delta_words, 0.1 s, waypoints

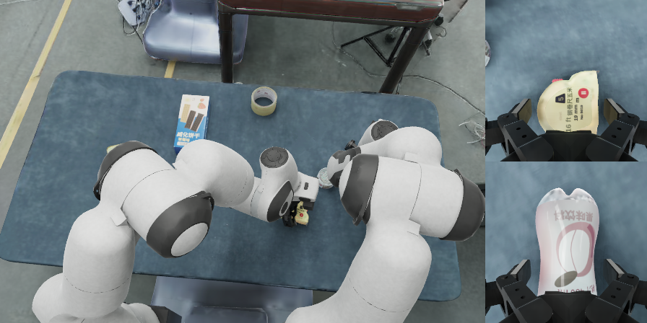R 420 1130 562, 16 96 24, 82 1 -58, 85. L 184 1135 390, 29 95 -8, -28 0 -96, 85. Camera 1162, 1 90 44, 100 -1 0

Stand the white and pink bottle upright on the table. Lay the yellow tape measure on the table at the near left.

R right 0 tipaway 0 close 59 L right 1 tipaway 0 close 56
